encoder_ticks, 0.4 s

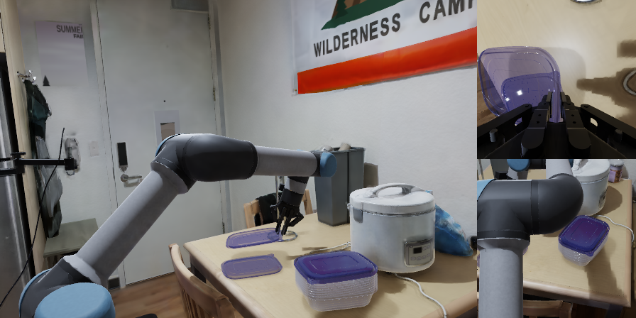R joints -165 -38 48 -84 -76 -48, 679 381 110, -31 17 -94, 82 -46 -35, 11. Camera 19 -583 507, 46 88 -11, 88 -47 -6
169,1615,2591,1087,1184,1503,11

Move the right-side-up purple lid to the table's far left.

333,1715,2477,1036,1232,1714,0
